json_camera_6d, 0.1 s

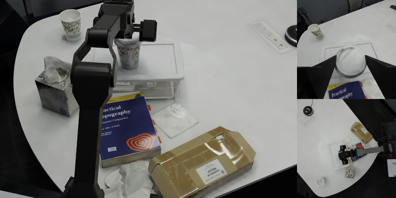R -65 -204 1111, 6 -1 100, 100 7 -6, 70. Camera 922, 0 -68 -73
{"arm": {"position": [-0.065, -0.204, 1.111], "rotation": [0.071, -0.997, -0.012, 0.995, 0.071, -0.063], "gripper": 0.070}}

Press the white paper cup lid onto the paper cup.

{"arm": {"position": [-0.065, -0.212, 1.102], "rotation": [0.070, -0.997, -0.020, 0.995, 0.071, -0.064], "gripper": 0.069}}
